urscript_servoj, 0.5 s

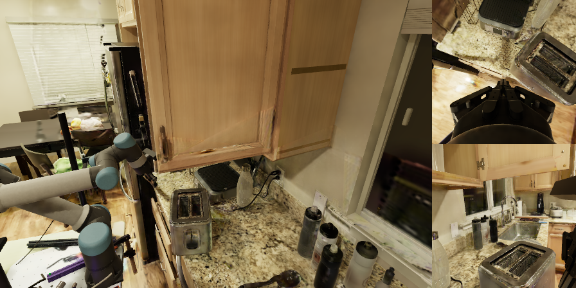R joints -181 -135 134 -110 -82 -20, 276 165 256, 36 14 -92, 36 -93 0, 1. Camera 127 -846 919, 39 82 -42, 90 -43 0
servoj([-3.1562, -2.3557, 2.3376, -1.9243, -1.4279, -0.3573])
rq_move(252)

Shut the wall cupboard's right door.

servoj([-3.6909, -1.9620, 2.2116, -1.8225, -0.8641, -0.9247])
rq_move(255)
